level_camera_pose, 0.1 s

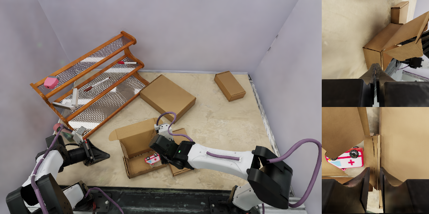R 22 801 284, -21 83 52, 94 3 33, 19. L -236 777 274, 74 47 48, 49 -87 9, 0. Camera 856, 0 83 56, 100 0 0
R506700321479583552594503533019 L441694319574547548549413509000

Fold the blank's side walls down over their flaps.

R503701321479582553595504532016
